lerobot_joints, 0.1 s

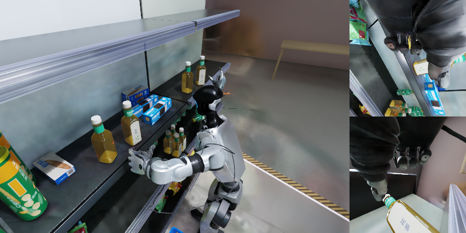R joints -73 -47 -34 -43 -65 48 13, 195 -362 531, 87 -25 42, 47 70 -54, 65, tips -13 -53 142, -12 -146 139, 8 -81 91, 20 -85 88, 33 -89 77. L joints 69 59 75 15 -99 -10 -62, 115 364 481, 25 -88 -40, 89 37 -26, 65, tips -45 74 111, -37 164 107, -15 99 72, 1 101 74, 16 98 65. Camera -249 661 953, 49 -66 -57, -80 -60 0
{"right_j1.pos": -72.7, "right_j2.pos": -47.3, "right_j3.pos": -34.3, "right_j4.pos": -42.8, "right_j5.pos": -65.0, "right_j6.pos": 48.1, "right_j7.pos": 12.9, "right_grip.pos": 100, "right_thumb_x.pos": -13.3, "right_thumb_y.pos": -52.8, "right_thumb_z.pos": 141.7, "right_index_x.pos": -12.4, "right_index_y.pos": -146.2, "right_index_z.pos": 139.0, "right_middle_x.pos": 7.8, "right_middle_y.pos": -81.2, "right_middle_z.pos": 90.8, "right_ring_x.pos": 20.5, "right_ring_y.pos": -84.8, "right_ring_z.pos": 88.1, "right_little_x.pos": 32.9, "right_little_y.pos": -89.4, "right_little_z.pos": 77.0, "left_j1.pos": 69.5, "left_j2.pos": 58.7, "left_j3.pos": 75.0, "left_j4.pos": 15.1, "left_j5.pos": -98.6, "left_j6.pos": -9.7, "left_j7.pos": -61.8, "left_grip.pos": 100, "left_thumb_x.pos": -45.1, "left_thumb_y.pos": 74.5, "left_thumb_z.pos": 111.3, "left_index_x.pos": -37.0, "left_index_y.pos": 163.9, "left_index_z.pos": 106.8, "left_middle_x.pos": -15.3, "left_middle_y.pos": 99.3, "left_middle_z.pos": 72.0, "left_ring_x.pos": 1.2, "left_ring_y.pos": 101.2, "left_ring_z.pos": 73.6, "left_little_x.pos": 15.7, "left_little_y.pos": 98.4, "left_little_z.pos": 65.3}

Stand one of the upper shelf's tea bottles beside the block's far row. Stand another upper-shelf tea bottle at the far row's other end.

{"right_j1.pos": -95.2, "right_j2.pos": -58.0, "right_j3.pos": -18.0, "right_j4.pos": -26.7, "right_j5.pos": -77.8, "right_j6.pos": 59.7, "right_j7.pos": 36.3, "right_grip.pos": 100, "right_thumb_x.pos": -13.3, "right_thumb_y.pos": -52.8, "right_thumb_z.pos": 141.7, "right_index_x.pos": -12.4, "right_index_y.pos": -146.2, "right_index_z.pos": 139.0, "right_middle_x.pos": 7.8, "right_middle_y.pos": -81.2, "right_middle_z.pos": 90.8, "right_ring_x.pos": 20.5, "right_ring_y.pos": -84.8, "right_ring_z.pos": 88.1, "right_little_x.pos": 32.9, "right_little_y.pos": -89.4, "right_little_z.pos": 77.0, "left_j1.pos": 72.6, "left_j2.pos": 63.7, "left_j3.pos": 88.7, "left_j4.pos": 24.3, "left_j5.pos": -98.0, "left_j6.pos": -0.8, "left_j7.pos": -60.7, "left_grip.pos": 100, "left_thumb_x.pos": -45.1, "left_thumb_y.pos": 74.5, "left_thumb_z.pos": 111.3, "left_index_x.pos": -37.0, "left_index_y.pos": 163.9, "left_index_z.pos": 106.8, "left_middle_x.pos": -15.3, "left_middle_y.pos": 99.3, "left_middle_z.pos": 72.0, "left_ring_x.pos": 1.2, "left_ring_y.pos": 101.2, "left_ring_z.pos": 73.6, "left_little_x.pos": 15.7, "left_little_y.pos": 98.4, "left_little_z.pos": 65.3}
